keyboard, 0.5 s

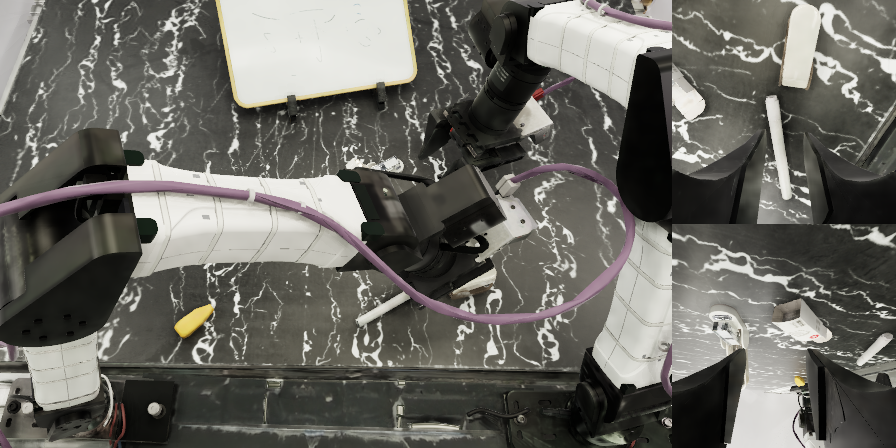R 152 647 439, -24 97 -10, 43 2 -90, 49. L 125 644 266, 48 85 22, 40 1 -92, 29. Camera 707, 1 88 47, 100 -1 0

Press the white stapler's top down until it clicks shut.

R> a18 f1 w26 q2 L> a14 f3 s3 k2 q2 j4
